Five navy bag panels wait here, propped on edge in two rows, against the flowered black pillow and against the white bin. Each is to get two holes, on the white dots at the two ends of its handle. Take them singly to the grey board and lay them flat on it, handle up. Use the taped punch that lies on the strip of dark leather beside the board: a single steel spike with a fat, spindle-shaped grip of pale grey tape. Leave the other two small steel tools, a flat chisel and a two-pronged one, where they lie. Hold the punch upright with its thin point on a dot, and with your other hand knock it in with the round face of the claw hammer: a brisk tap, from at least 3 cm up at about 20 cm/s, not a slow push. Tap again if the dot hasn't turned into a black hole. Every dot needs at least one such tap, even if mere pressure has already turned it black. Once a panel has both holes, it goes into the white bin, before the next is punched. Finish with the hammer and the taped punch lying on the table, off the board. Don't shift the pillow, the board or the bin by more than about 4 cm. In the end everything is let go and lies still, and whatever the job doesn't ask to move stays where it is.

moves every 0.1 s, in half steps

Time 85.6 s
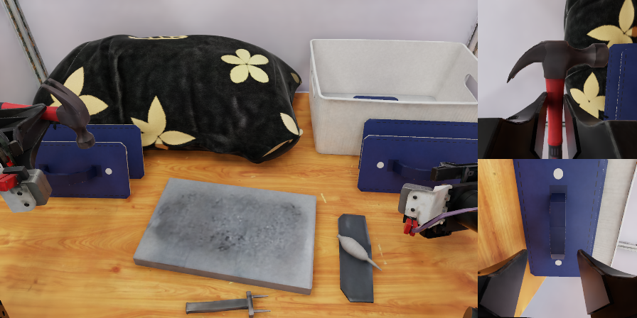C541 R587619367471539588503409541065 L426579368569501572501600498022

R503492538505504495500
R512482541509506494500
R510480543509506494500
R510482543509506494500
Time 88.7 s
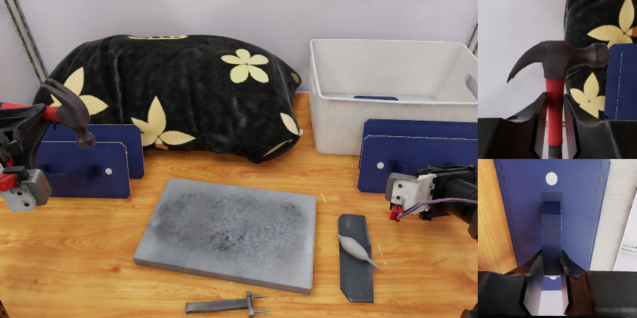C541 R587621375474538589502408540020 L426579368569501572501600498022

R495470464494498499490
R496452448492500499490
R496448436488500502490
R491458430480498504490
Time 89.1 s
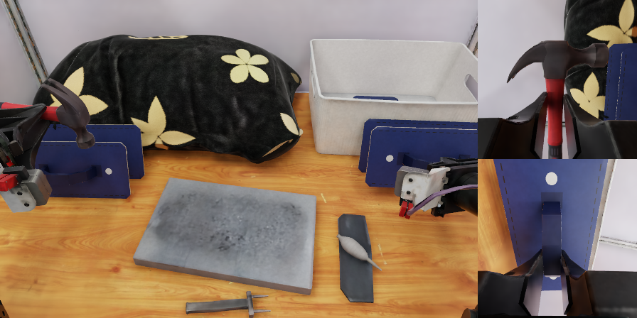C541 R587610370476537590501407538020 L426579368569501572501600498022

R489484439477496506490
R486504448475496509490
R485522464478496510490
R487526476483496507490
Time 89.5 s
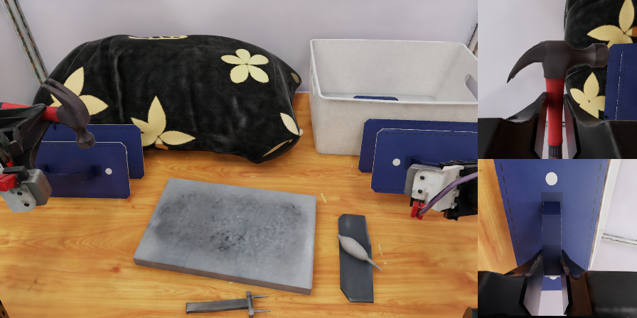C541 R587608363476543587503411546020 L426579368569501572501600498022

R492512489491496504490
R497500496
R498492500
R500490502
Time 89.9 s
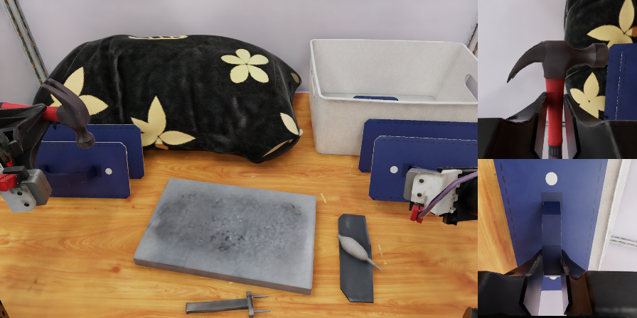C541 R586609362474546585504413549020 L426579368569501572501600498022

R498490502
R498494500
hold
hold
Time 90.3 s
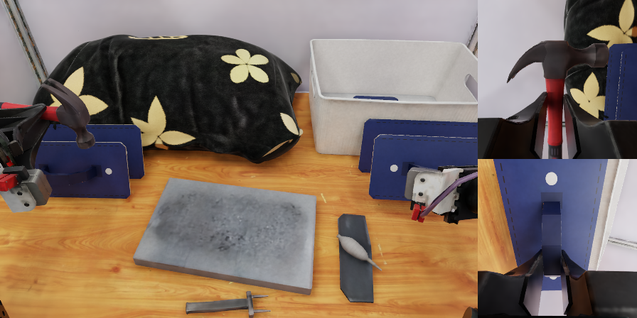C541 R586609362474546585503413548020 L426579368569501572501600498022

hold
hold
hold
hold
hold
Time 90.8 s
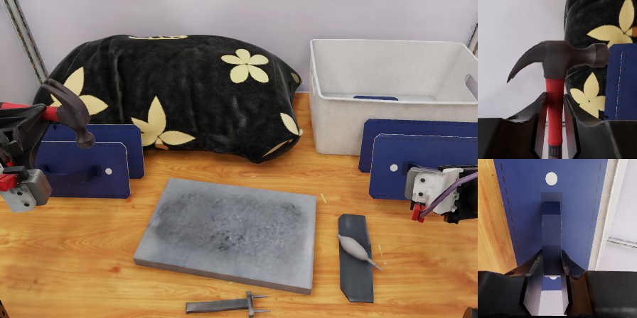C541 R586608362474546585503412548020 L426579368569501572501600498022

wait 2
R492498499496500501490
R483498497492502501490
R460496493482502503490
R441498489472506505490
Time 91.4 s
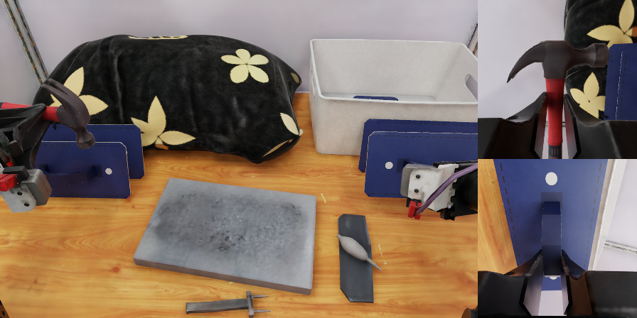C541 R581606362471547583501413549020 L426579368569501572501600498022

R430502483463510507490
R433510478454516506490
R440518473449522508490
R446522471446526506490
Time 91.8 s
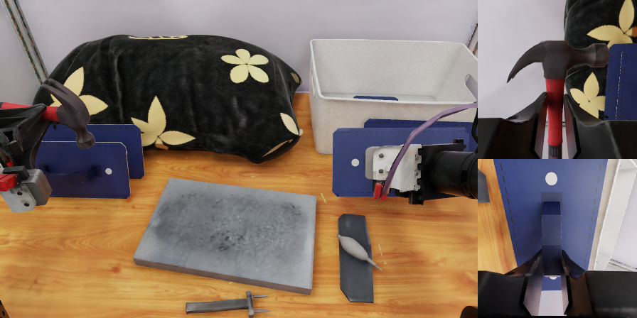C541 R565602361466558574500422562020 L426579368569501572501600498022

R448526471446528504490
R448524471445530502490
R448520471449530499490
R448514473451528499490
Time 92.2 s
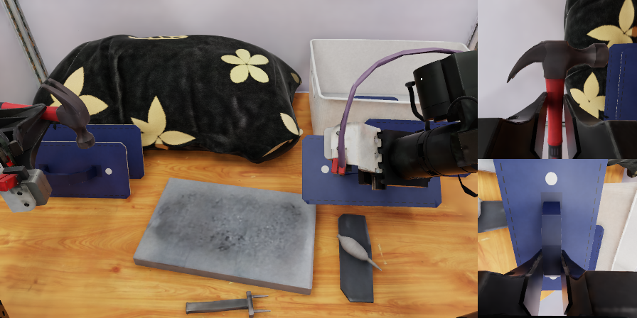C541 R552601359467573559504438578020 L426579368569501572501600498022

R447516475453528499490
R445516476455526498490
R441524480459524497490
R440530483463520497490
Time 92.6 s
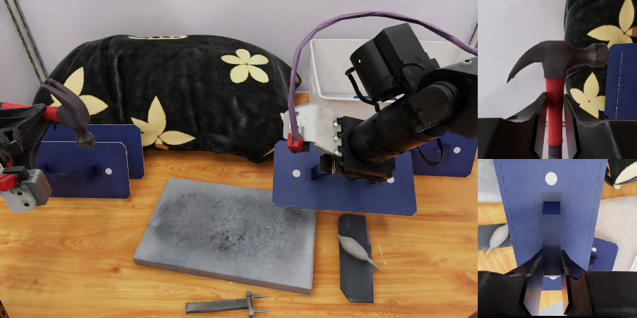C541 R539601357468583545508455589020 L426579368569501572501600498022

R439534487467520496490
R435534492469518496490
R432532494471516497490
R430530497473516497490
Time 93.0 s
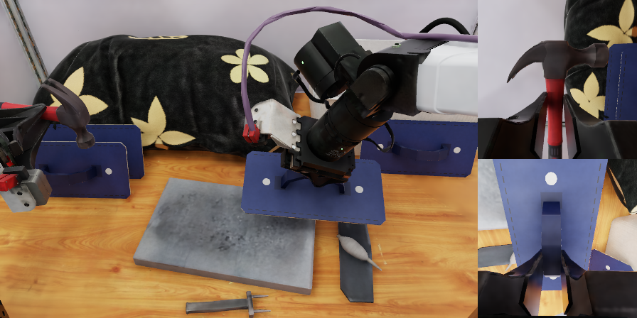C541 R527605357468589534511468594020 L426579368569501572501600498022

R430530495473514497490
R428530493473514497490
R425530492471512497490
R425532490469512498490
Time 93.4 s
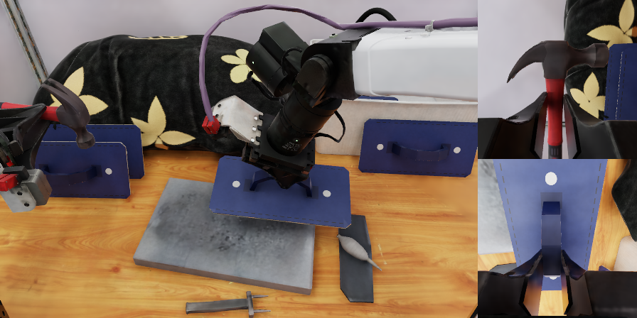C541 R513607358468592525515479597020 L426579368569501572501600498022

R424532488469510498490
R426534483469510496490
R429536481469508496490
R437536479471508495490
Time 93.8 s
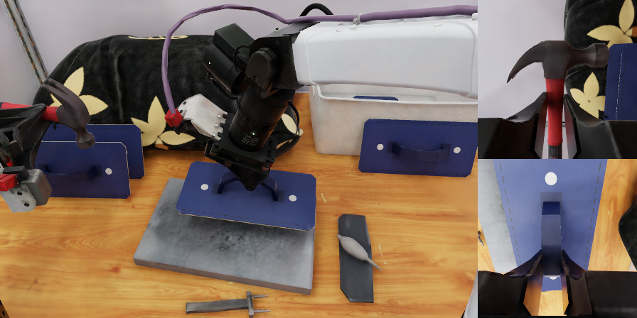C541 R499610360467593515517490598020 L426579368569501572501600498022

R461534479475508495490
R480542479480506493490
R492546481484506493490
R495544483486504492490
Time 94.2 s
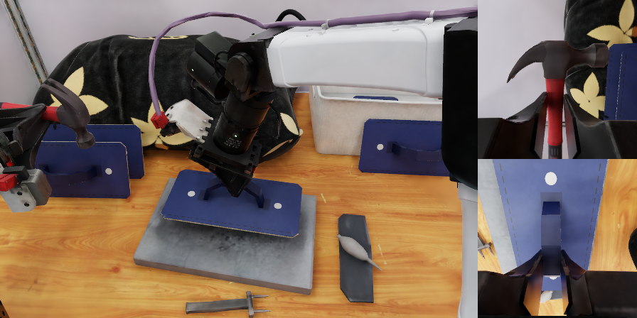C541 R495613359466594509519498598020 L426579368569501572501600498022

R497546486490504492490
R498544488493502493490
R499540492495502495490
R501542492
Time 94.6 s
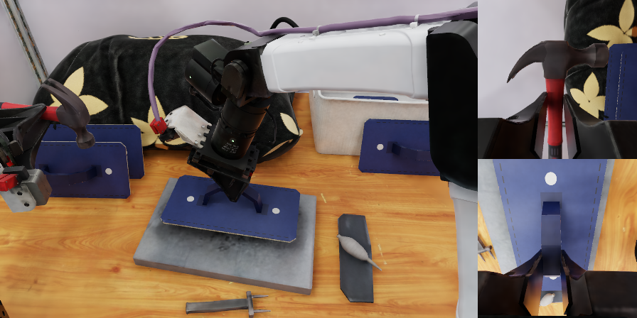C541 R494616359467594507519499598020 L426579368569501572501600498022

R502546489495502495490
R506552487495502493490
R510554486494502491490
R510550486494502491490
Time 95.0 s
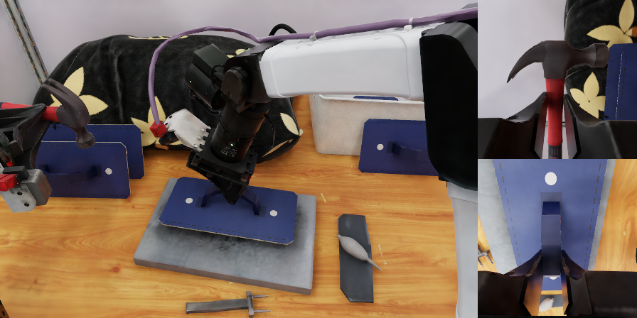C541 R493618360466594508519499598020 L426579368569501572501600498022

R510544486494502491490
R510538486494502491490
R510536486494502491490
R512536486494502491490
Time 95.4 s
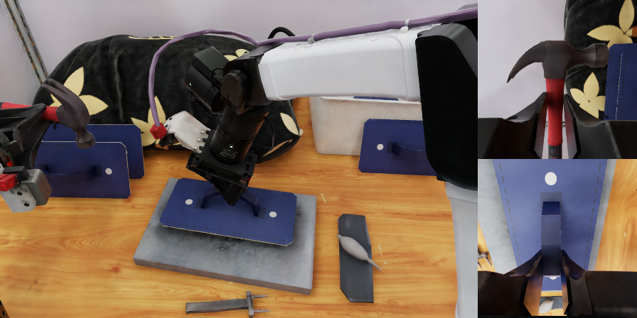C541 R493619360466594508519499598020 L426579368569501572501600498022

R512536486494502491490
R512532486494502491490
R506520491497502494490
R504506497
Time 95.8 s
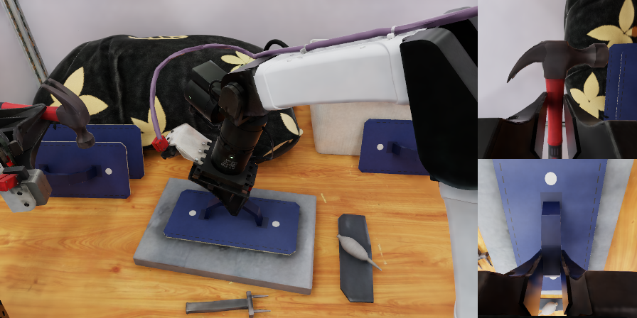C541 R494623358469595505520502598020 L426579368569501572501600498022

hold
R502496502
R502496502
R502496502
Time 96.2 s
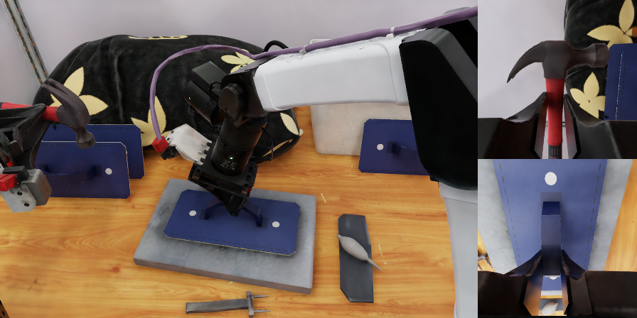C541 R494624358469595505520501598020 L426579368569501572501600498022

R502496502
R502496500
R502496500
R502496500
R502496500
R502496500
R502496500
R502496500
R502496500
R500496500
R500496500
R500496500
R500496500
R500496500500500500540
R500496500500500500540
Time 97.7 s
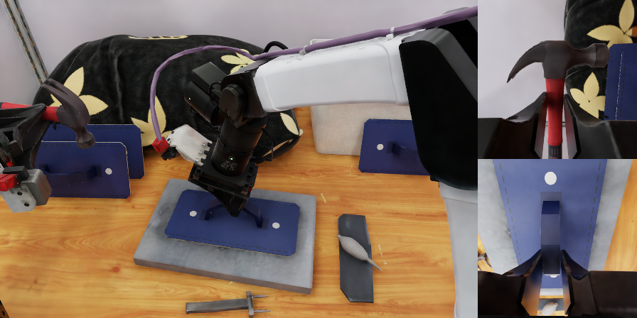C541 R494624358469595506520501598039 L426579368569501572501600498022

R500496500500500500540
R500496500500500500510
R500496500500500500506
hold
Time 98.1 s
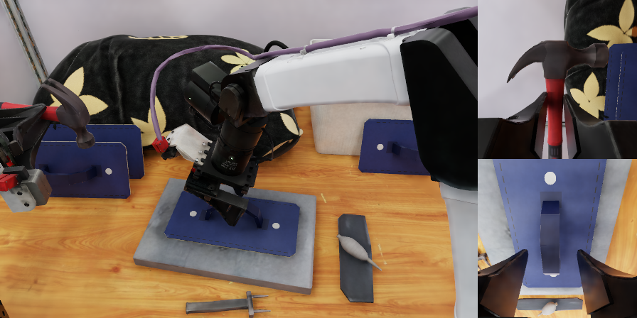C541 R494624358469595506520501598065 L426579368569501572501600498022

hold
hold
hold
R498482500
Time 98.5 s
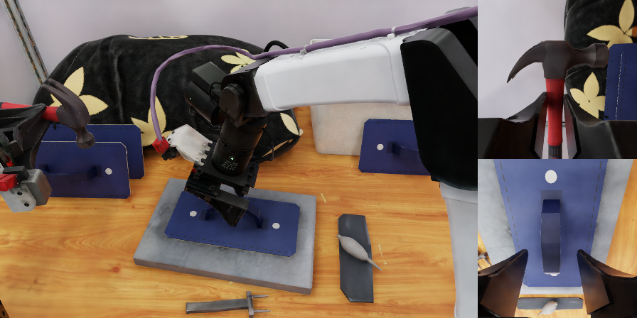C541 R495624358470595505520501598065 L426579368569501572501600498022

R498464502
R508442501500504498500
R518424499500508498500
R545440490494518491500
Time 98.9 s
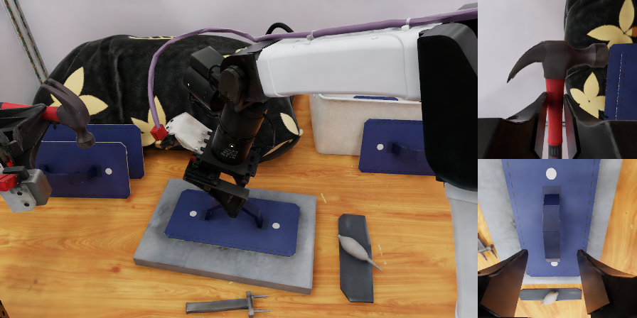C541 R495616357470595506522501598065 L426579368569501572501600498022

R569466479491526483500
R589496475485534476500
R603514475483538473500
R610528469480540471500
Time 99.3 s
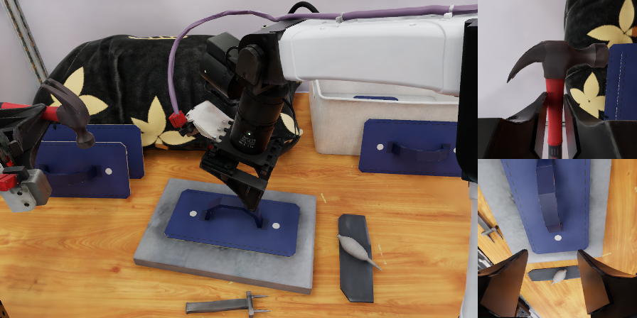C541 R506612355479598506535502594065 L426579368569501572501600498022

R610530465480540471500
R606524466483540473500
R602522469485540472500
R602522469485540472500
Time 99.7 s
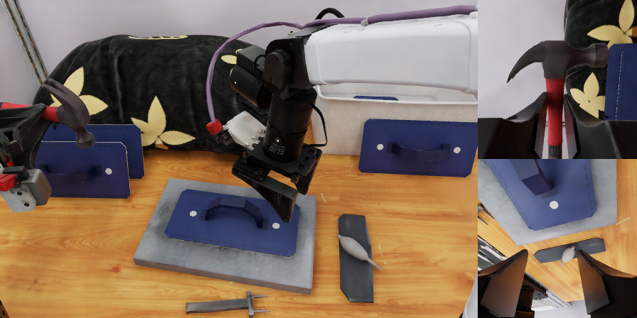C541 R521614351491600501552504585065 L426579368569501572501600498022

R604524468483540473500
R600530467483536475500
R592532469486530478500
R570530473488520482500
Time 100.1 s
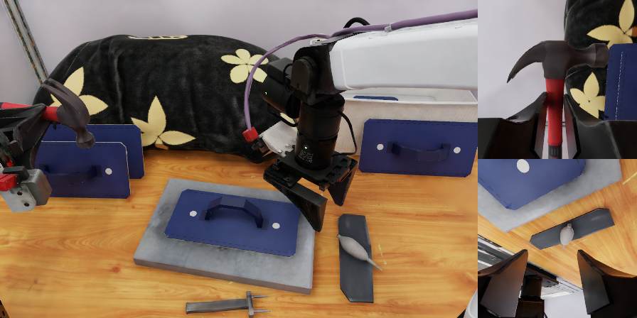C541 R534617347500600496567503575065 L426579368569501572501600498022

R555530480491514485500
R544528484494510489500
R542530484494508491500
R537528489497506493500
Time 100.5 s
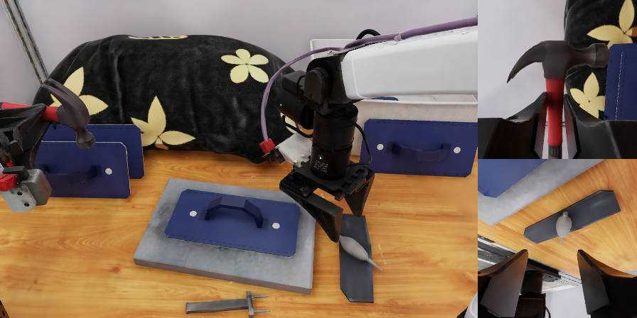C541 R540620344505600493570502571065 L426579368569501572501600498022

R529524495499506494500
R522522498
R522522498
R522522498
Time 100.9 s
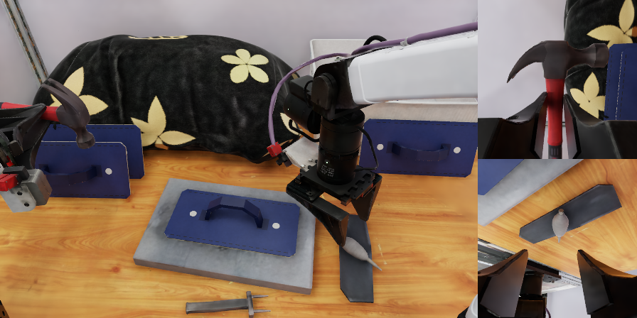C541 R543621343505600493572501570065 L426579368569501572501600498022

R524522498497502496500
R522520498
R516518499
R512516498
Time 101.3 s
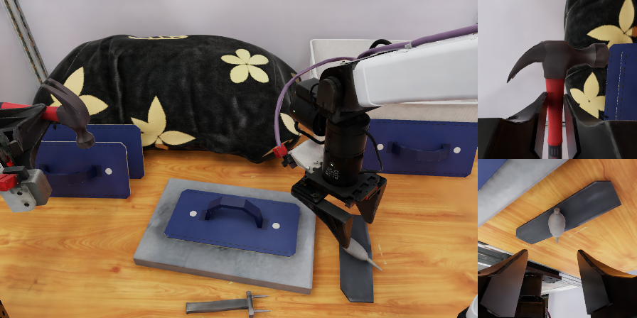C541 R545623343506600493573501568065 L426579368569501572501600498022

R509514496
R509512496
R509512496
R510512498
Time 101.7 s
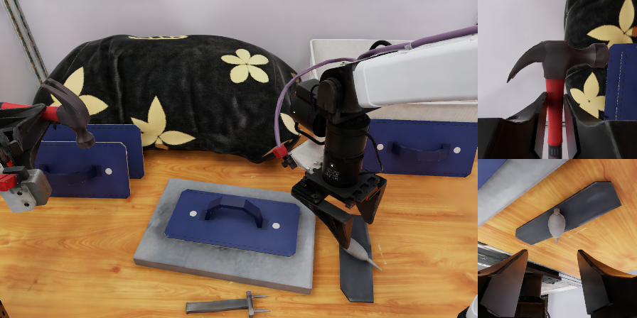C541 R545623343506600493573501569065 L426579368569501572501600498022

R510510498
R508508499
R504506499
R502506500
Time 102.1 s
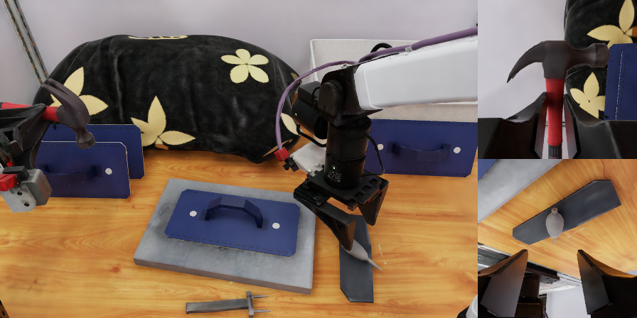C541 R546624343506599492572501569065 L426579368569501572501600498022

R500504500
hold
hold
hold
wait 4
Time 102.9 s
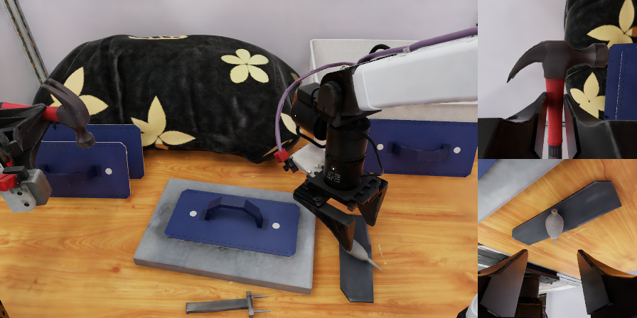C541 R546624343507599492572501569065 L426579368569501572501600498022

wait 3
R500504500502502502500
R502508502505502505500
R503522504512502510500
R503532504515502514500
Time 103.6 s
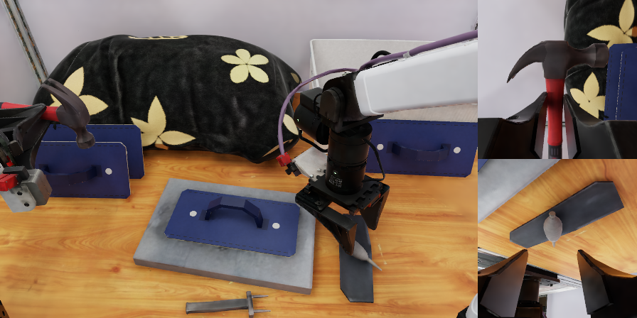C541 R547627342507599492573501568065 L426579368569501572501600498022

R497522507517500515500
R491514516517500515500
R483510519517498515500
R485514515512498512500
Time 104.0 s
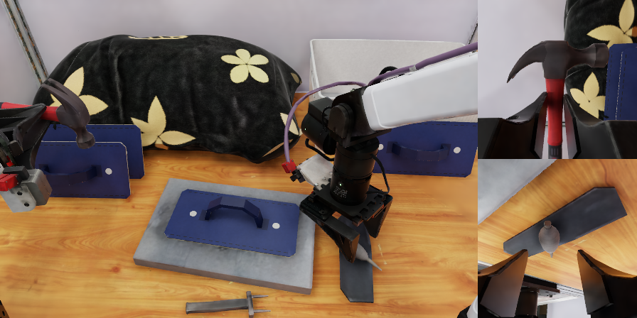C541 R548632342504600496574500568065 L426579368569501572501600498022

R487514508510498510500
R487512508510498510500
R487512506508498511500
R487512505508498509500
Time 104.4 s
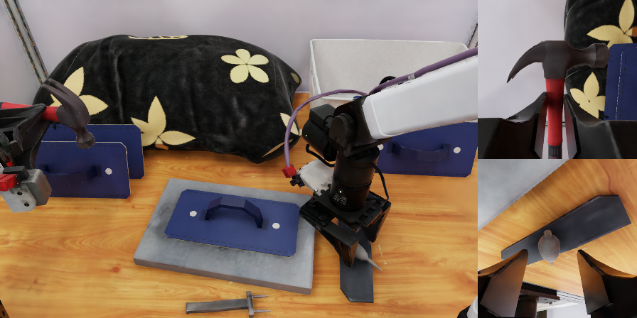C541 R548635342503600498573499568065 L426579368569501572501600498022

R487508506506498509500
R489504506505498507500
R489500504503498507500
R490500502503498506500
